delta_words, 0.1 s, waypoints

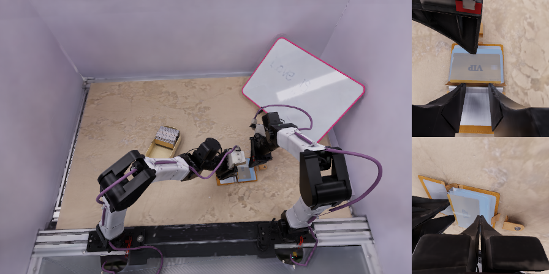R 167 909 357, -38 92 7, 92 38 9, 0. L 100 907 333, 85 52 10, 12 0 -99, 39. Camera 938, -1 88 47, 100 2 0

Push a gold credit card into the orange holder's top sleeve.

R down 1 near 2 ccw 1 L right 3 up 7 away 2 tipright 1 open 1
